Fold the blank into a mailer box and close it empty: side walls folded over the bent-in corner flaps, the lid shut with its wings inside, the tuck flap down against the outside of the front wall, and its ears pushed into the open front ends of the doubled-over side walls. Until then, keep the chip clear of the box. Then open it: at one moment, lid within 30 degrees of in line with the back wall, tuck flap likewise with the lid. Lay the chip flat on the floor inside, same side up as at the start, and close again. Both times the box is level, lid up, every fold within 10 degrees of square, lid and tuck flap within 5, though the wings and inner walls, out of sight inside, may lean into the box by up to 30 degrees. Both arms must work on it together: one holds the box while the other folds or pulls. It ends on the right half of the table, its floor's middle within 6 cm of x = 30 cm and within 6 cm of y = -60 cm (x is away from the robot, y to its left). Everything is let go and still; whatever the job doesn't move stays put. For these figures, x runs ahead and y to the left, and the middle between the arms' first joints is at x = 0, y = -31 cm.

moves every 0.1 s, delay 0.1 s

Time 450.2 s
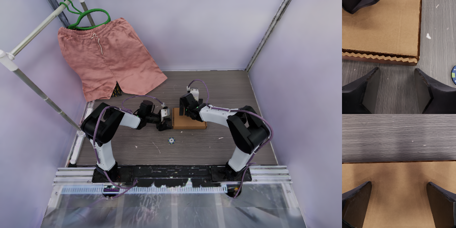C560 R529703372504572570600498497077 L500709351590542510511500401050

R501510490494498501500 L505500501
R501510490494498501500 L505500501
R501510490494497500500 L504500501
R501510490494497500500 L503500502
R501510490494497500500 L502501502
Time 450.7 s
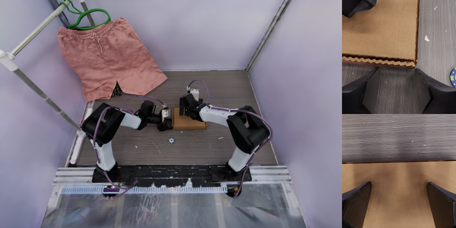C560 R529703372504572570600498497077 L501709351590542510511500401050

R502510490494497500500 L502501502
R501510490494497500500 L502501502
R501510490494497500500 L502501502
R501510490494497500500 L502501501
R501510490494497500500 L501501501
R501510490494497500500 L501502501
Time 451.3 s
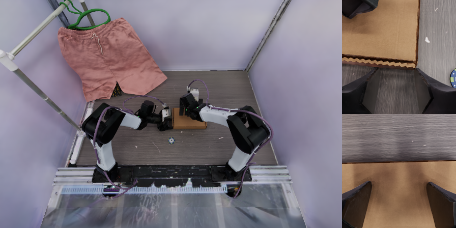C560 R529703372504572570600498497077 L502709351590542510511500401050

R501510490494497500500 L501502501
R501510490494497500500 L500502501
R501510490494497501500 L500502501
R501510490494497501500 L500502500
R501510490494497500500 L500502500
R502510490494497500500
R502510490494498500500
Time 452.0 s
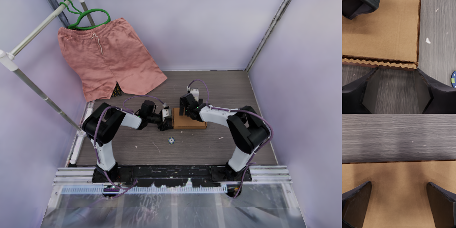C560 R529703372504571570600498497077 L502709351590542510511500401050

R502510490494497500500
R502510490494497500500
R501510489493497500500
R502510488494498500500 L500500498
R502510487494498500500 L500500498
R502510487494498500500 L500500497
R502510486493498500500 L500500496
R503510486493498500500 L500500495
R503510485493498500500 L500500494
R503510484493498500500 L500500493
R503510485493498500500 L500500493
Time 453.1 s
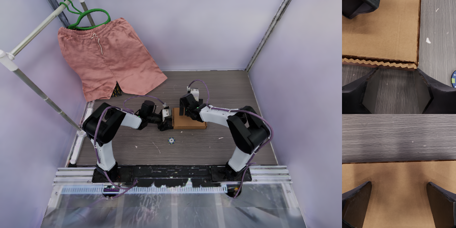C560 R529703372503571570600499497077 L502709351590542510511500401050

R503511484493498500500 L500500493
R503510485493498500500 L500500493
R503510485492498500500 L500500493
R502511485492497500500 L500499494
R502511484492497500500 L500498495
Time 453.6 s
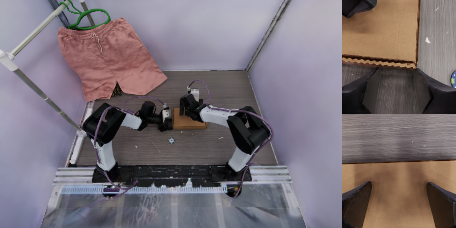C560 R529703372503571571600499497077 L503710350590542510511500401050

R502510485492498500500 L498497499
R503510485492498499500 L497497501
R503510485492498499500 L498497502
R503510485492498499500 L498498502
R503510485492498500500 L498499501
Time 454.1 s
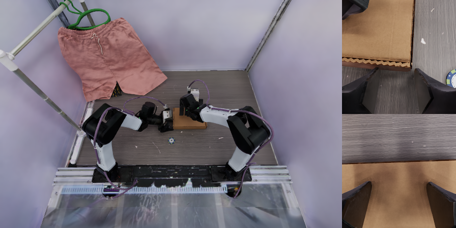C560 R529703372503571571600499497077 L503709349590542510511500401050

R502510485492497500500
R502511484492497500500
R503510485492498500500
R503510485492498499500
R503510485492498499500
R503510485492498499500 L497501499
R503510485492498500500 L494501500
R502511484492498500500 L492501500
R502512483492498499500 L490501500
R502512482492498499500 L493502502499503500538
R502513481492498499500 L495502504499504501538
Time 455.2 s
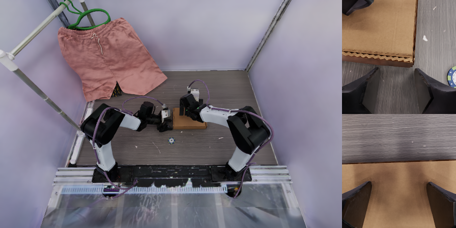C560 R529703372503571571600499497077 L500709350590542511512499401062

R503514480492498499500 L498502508499505501526
R503514479492498499500 L502500512500505501500
R503514479492498499500 L503500511501504500500
R502515478491498499500 L502504509500504501500
R503515478491497499500 L501508507499503501500
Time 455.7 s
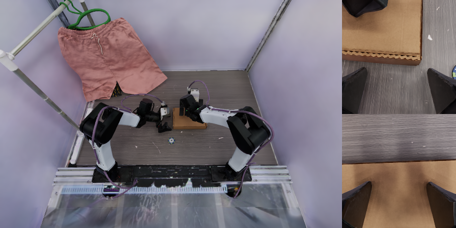C560 R529703372504569572600499496077 L500707353590542509510500400088

R503516477490497498500 L502508510499503501500
R503515477490497498500 L502507509499503501500
R503516477490498498500 L502506507
R503517475489497498500 L502506505
R503517475489497498500 L502507503
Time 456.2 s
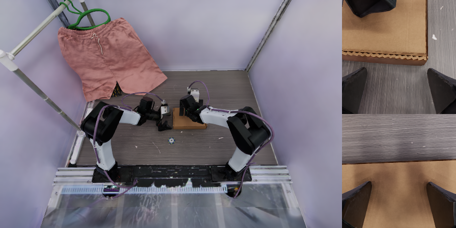C560 R529703372504568573600499496077 L500707355590543508509500400088

R503517476489497498500 L501507503
R503517476489497498500 L501507503
R503517476489497498500 L501507503
R503517476489497498500 L501506502
R503517476489497498500 L501504501
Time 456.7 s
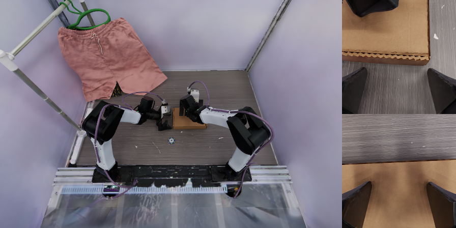C560 R529703372504568573600499496077 L500709356590543506508499400088

R503517476489497498500
R503517476489497498500
R503517476489497498500
R503517476489497498500
R503517476489497498500
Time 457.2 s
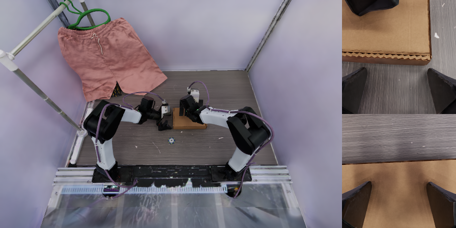C560 R529703372504568573600499495077 L500709356590543506507499400088

R503517475489497498500
R503517474489497498500
R503517472489497498500
R503518471488497498500
R503518471488496498500
R503517471488496499500
R503517471488496498500
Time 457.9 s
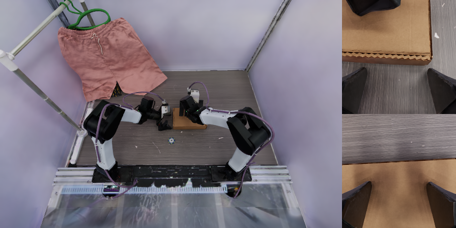C560 R529703372505567574600499495077 L500709356590543506507499400088

R503517472488496498500
R503517474488496498500
R503517474488496498500
R503517474488496498500
R503517474488496498500
R503517474488496498500
R503517474488496498500
R503517474488496498500
R503517474488496498500
R503517474488496498500 L501500500
R503517474488496498500 L502500501501499500500
R503517474488496498500 L503500501
R503517474488496498500 L504499501
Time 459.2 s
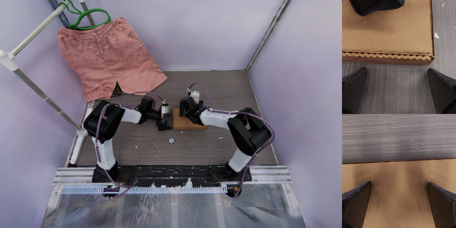C560 R529703371504567574600499495077 L500709356590543506507499400088

R503517474488496498500 L504500502
R503517474488496498500 L504500502
R503517474488496498500 L505500502
R503517474488496498500 L506500502
R503517474488496498500 L507499502
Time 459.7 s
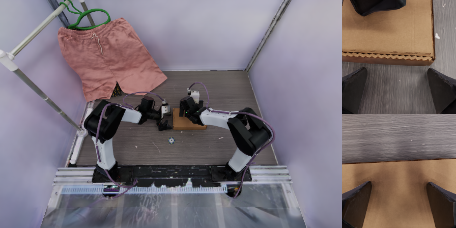C560 R529703371504567574600499495077 L500709356590543506507498400088

R503517474488496498500 L508499502
R503517474488496498500 L506499502
R503517474488496498500 L505499502
R503517474488496498500 L504499502
R503517474488496498500 L504499502
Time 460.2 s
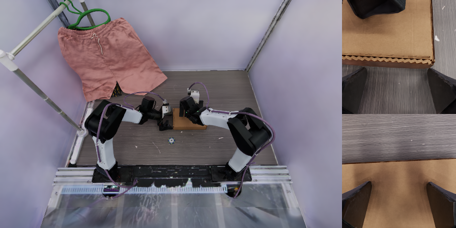C560 R529703371504567574600499495077 L501709356590542506507498400088

R503517474488496498500 L504499502
R503517474488496498500 L503499502
R503517474488496498500 L502499502
R503517474488496498500 L501499502
R503517474488496498500
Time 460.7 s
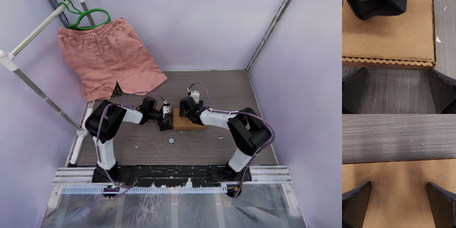C560 R529703371504567574600499495077 L502709356590543507508499400088

R503517474488496498500
R503517474488496498500
R503517474488496498500
R503517474488496498500
R503517474488496498500
R503517474488496498500
R503517474488496498500
R503517474488496498500
R503517474488496498500
R503517474488496498500
R503517474488496498500
R503517474488496498500
R503517475488496498500 L501499500
R503517474488496498500 L501498499
R503517474488496498500 L502498498
R503517475488496498500 L502498497
R503517475488496498500 L501498497
R502517475488496498500 L501498496
R503517475488496498500 L501498495
R502517475488496498500 L501498494
R502517475488496498500 L501498494
R502517475488496498500 L501498494
R502517475488496498500 L500498494
R502517475488496499500 L500498494
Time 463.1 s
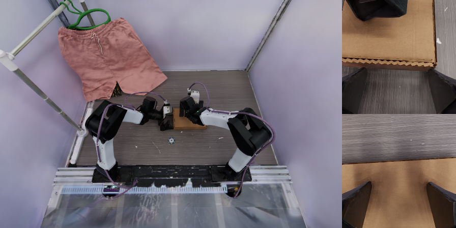C560 R529703371505567574600498495077 L503709356590543507508500400088

R502517475488496499500 L499498494
R502517475488496498500 L499498494
R502518475488496498500 L499499495
R502518475487496498500 L499499496
R502518475488496498500 L499500497
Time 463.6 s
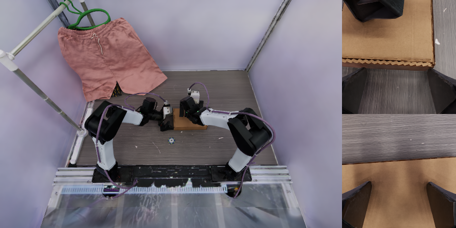C560 R529703371505567574600499495077 L503709355590543508509501400088

R502517475488496498500 L499500497
R502517476488496499500 L499500497
R502518475488496498500 L499500497
R502517475488496498500 L499501498
R502517475488496498500 L499501498
R502518475488496498500 L499501498
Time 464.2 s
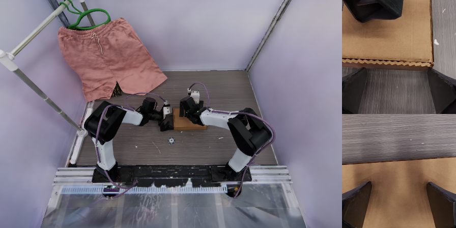C560 R529703371505567574600499495077 L503708355590543508509501400088

R502517475488496498500 L499501498
R502517475488496498500 L499501498
R502518475488496498500
R502517475488496498500
R502517475488496498500
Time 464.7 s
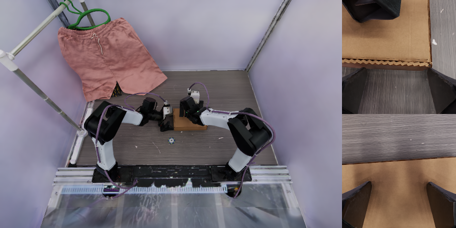C560 R529703371505567574600499495077 L503708354590543507508500400088

R502518475488496498500
R502517475488496498500 L499501502
R502517475488496498500 L499501502
R502518475488496498500 L500501502
R502517476488496498500 L500501502
R502517475488496498500 L501501501
R502517475488496498500 L501500500
R502517476488496498500 L501500499
R502517476488496498500 L501500498
R502517476488496499500 L501499497
R502517476488496498500 L501499496
R502517475488496498500 L501498497
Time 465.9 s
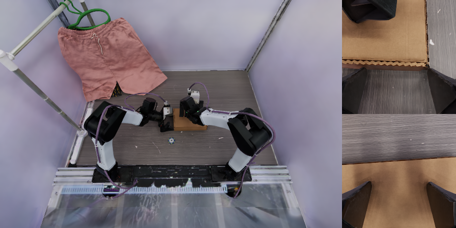C560 R529703371505567574600499495077 L503708353590543506507499400088

R502517475488496498500 L500499498
R502517475488496498500
R502517476488496499500
R502517476488496499500
R502517475488496498500
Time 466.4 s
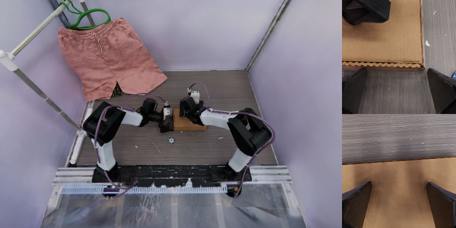C560 R529703371505567574600499495077 L503708352590543506507499400088

R502517475488496498500
R502518475488496498500 L500500503
R502517475488496498500 L500499504
R502517475488496498500 L500499503
R502517475488496498500 L500499502
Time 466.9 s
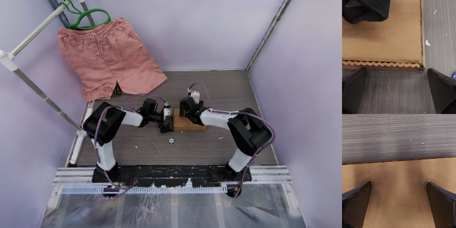C560 R529703371505567574600499495077 L503708352590543507508499400088

R502517475488496498500
R502517476488496498500
R502517476488496499500
R502517476488496498500
R502514480487496498500 L498500499
R503510484486495497500 L496501499
R502505490486495497500 L494500499
R502500496487495498500 L493500500
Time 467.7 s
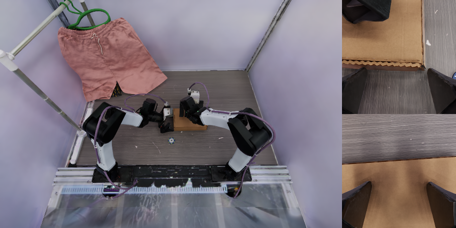C560 R529703370505569572600498495077 L503708352590543507508500400088

R501496499489496498500 L494500503
R500491503492496499500 L496501504500500499500
R499490508494496499500 L497502506
R498490513496497500500 L497503507
R498490518498497500500 L497504508500499499500
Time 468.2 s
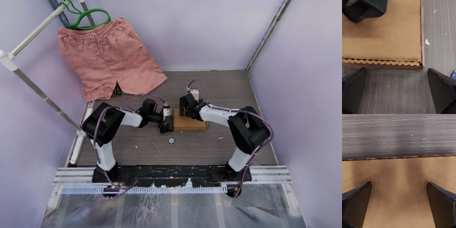C560 R529703371505575566600496498077 L503708352590543508508500400088

R497490520 L497505509
R497490516 L498505508
R497490512500498502500 L497506506
R497492508 L498507505
R497495508 L497507505
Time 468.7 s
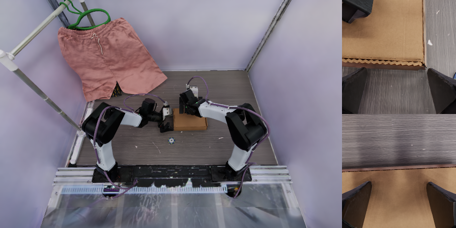C560 R529703374505575566600496498077 L503707353590542509509501400088

R497497507 L497507505
R497499507 L498507504
R497502504 L500504503
R497504501 L502499501
R498507498 L503496501
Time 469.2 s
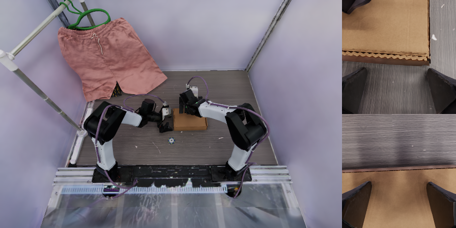C560 R529703375504575566600496498077 L501710354590543509510499401088

R499508495 L502497500
R500509493 L501498500
R501511490
R501513487497499499500
R501514485496499499500
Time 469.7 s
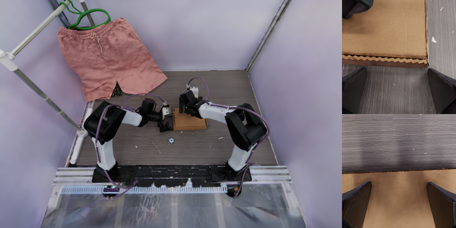C560 R528703376503572569600498497077 L502709354590542508509499400088

R502514485495498498500
R502515485494498498500
R502515485493498498500
R502515485493498498500
R502515485492498498500
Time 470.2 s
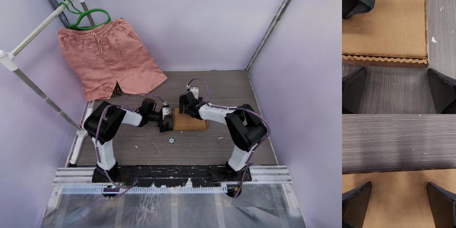C560 R528703376504571570600498496077 L502709354590542508509500400088

R502515485492498498500
R502515485492497498500
R502515485492497498500
R502515485492497498500
R502515485492498498500
R502515483493498498500
R502515481493498498500
R502516479493498498500
R502516477492498498500
R502516475491497498500
R502516473490497498500
R502517471490497498500
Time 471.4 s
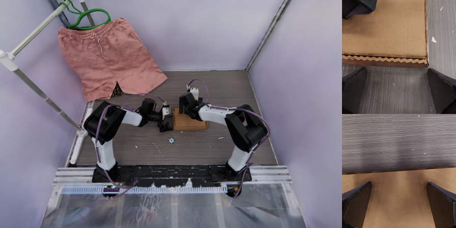C560 R528703375505569573600498495077 L502709354590542508509500400088

R503517470489496498500
R502516471489496498500
R502517472488496498500
R502517473488496498500
R502517474488496498500
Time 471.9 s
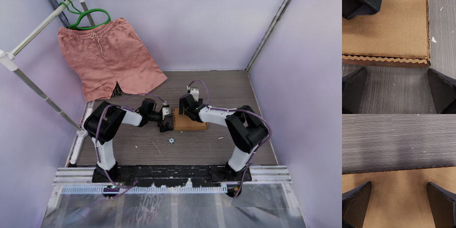C560 R528703374505568574600499495077 L502709354590542508509500400088

R502517475488496498500
R502517477488496498500
R502516477488496498500
R502516477488496498500
R502517477488496498500
R502516477488496498500
R502516477488496498500
R502516477488496498500
R502516477488496498500
R502516477488496498500
R502517477488496498500 L500500501
R502517478488496498500 L500501501
R502517478488496498500 L501500503
R502517479488496498500 L501500504
R502518479488496498500 L502500504
R502517479488496498500 L503501503
R502517479488496498500 L503503502
R502518478488496498500 L503503501
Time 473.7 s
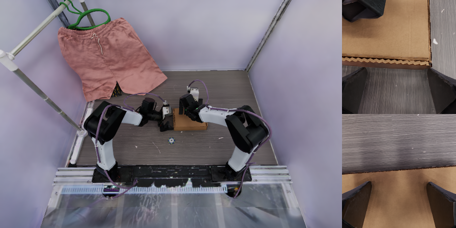C560 R528703374505568574600499495077 L502708355590542508509500400088

R502518478488496498500 L504504501
R502518479488496498500 L504504501
R502518478488496498500 L503504501
R503518478488496498500 L503505501
R503518478488496498500 L502506500
R503518478488496498500 L502506500
R503518478488496498500 L502506500
R503518478488496498500 L502505500
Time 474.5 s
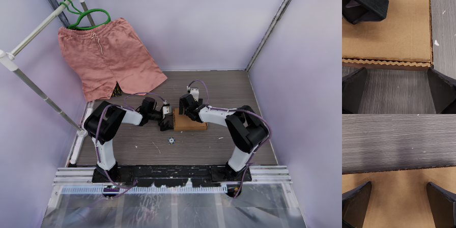C560 R528703374505568574600499495077 L503708355590542509509501400088

R503518478488496498500 L502503500
R503518478488496498500 L502501500
R503518478488496497500 L502499500
R503518478488496497500
R503518478488496498500
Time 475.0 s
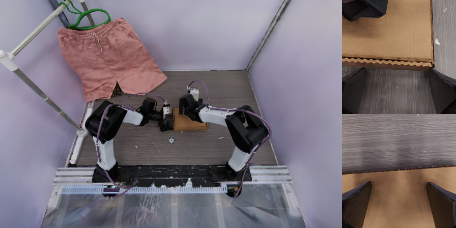C560 R528703374505568574600499495077 L503709355590543509510499400088

R503518478488496498500
R503518478488496498500
R503518478488496497500
R503518478488496498500
R503518478488496498500
R503518478488496497500 L501498499
R503518478488496497500 L502498498
R503518478488496498500 L502497497
R503518478488496498500 L502497497
R503518478488496498500 L502497496
R503518478488496498500 L502496495
R503518478488496498500 L502496494
R503518478488496498500 L502496494
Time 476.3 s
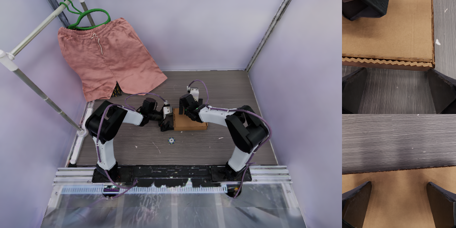C560 R529703374505568574600499494077 L503710355590543509511499401088

R502518478488496498500 L501496494
R503518478488496498500 L501496494
R502518478488496498500 L501496494
R502518478488496498500 L501496494
R502518478488496498500 L500496494
R502518478488496498500 L500496494
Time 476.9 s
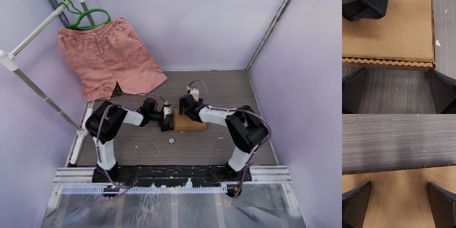C560 R529703374505568574600498494077 L503710355590543510511501401088

R502518478488496498500 L500497495
R502518478488495498500 L501497496
R502518478488496498500 L500498497
R502518478488496498500 L500498498
R502518478488496498500 L500498498
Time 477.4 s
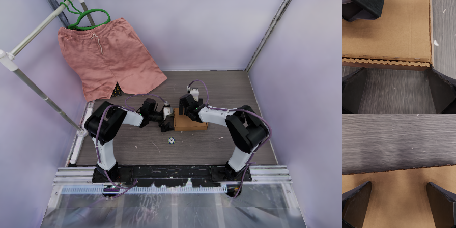C560 R529703374505568573600498494077 L503709354590543510511501401088

R502518478488495498500 L501498498
R502518478488496498500 L500498498
R502518478488496498500 L500498498
R502518478488496498500 L501498498
R502518478488496498500 L501499499
R502518478488496498500
R502518478488496498500
R502518478488496498500
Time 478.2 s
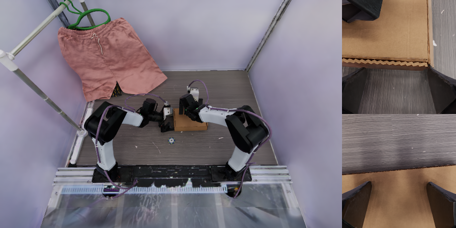C560 R529703374505568573600498494077 L503709354590543509510500401088

R502518478488496498500
R502518478488496498500
R502518478488496498500
R502518478488496498500
R502518478488496498500
R502518478488496498500 L500499500
R502518478488496498500
R502518478488496498500 L500498499
R502518478488496498500 L500497498
R502518478488496498500 L500496498
R502518478488496498500 L500496497
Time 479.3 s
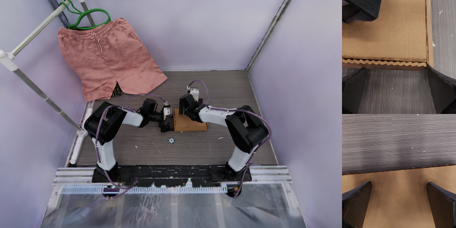C560 R529703374505568573600498494077 L503708353590543509510499400088

R502518478488496498500 L500497498
R502518478488496498500 L500498498
R502518478488496498500
R502518478488496498500
R502518478488496498500
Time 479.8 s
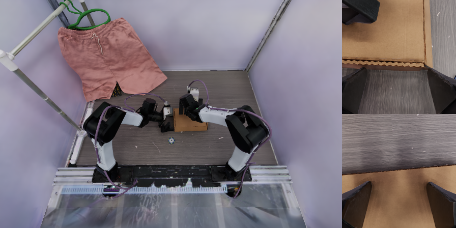C560 R529703374505568573600498494077 L504707352590542508509499400088

R502518478488496498500 L498501501
R502518478488496498500 L497503502
R502518478488495498500 L497504503
R502518478488495498500 L497504503
R502518478488496498500 L497504503
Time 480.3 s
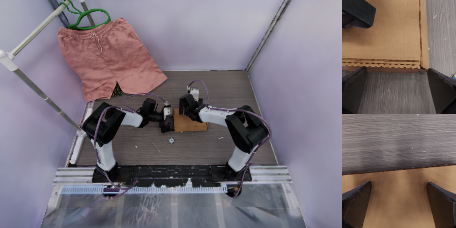C560 R529703374505568573600498494077 L504707352591541508509499400088

R502518478488496498500 L497504502
R502518478488496498500 L497504503
R502518478488496498500 L498503502
R502518478488496498500 L498503503
R502518478488495498500 L498503503
R502518478488496498500 L498503502
R502518478488496498500 L498503502
R502518478488496498500 L499502501
R502518478488496498500 L499502501
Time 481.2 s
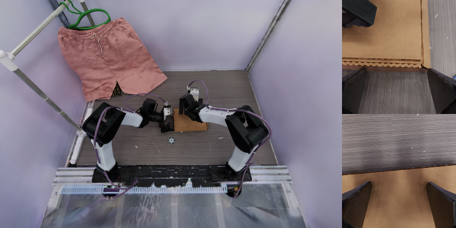C560 R529703374505568573600498494077 L504707352590542509509500400088

R502518478488496498500 L499502500
R502518478488495498500
R502518478488495498500
R502518478488495498500
R502518478488496498500
R502518478488495498500
R502518478488495498500
R502518478488495498500
R503519477487495497500 L495499498499501499500
R503519476487495497500 L491498498
R504514480486495497500 L492491499500503495495
R504508484486495496500 L495484501500504491495
R503502488486495497500 L498478501501505488492
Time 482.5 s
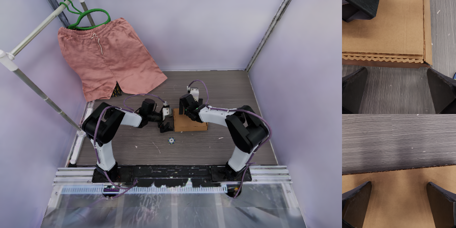C560 R529703374505568573600498494077 L502707353591542509510499401084

R503496491486495497500 L501474502502505486492
R503485494489495496500 L502474502501505487492
R503472497493495496500 L501475502501505487492
R503471496497490492495 L501482501500504491492
R502471495501484489495 L501488500500503494492
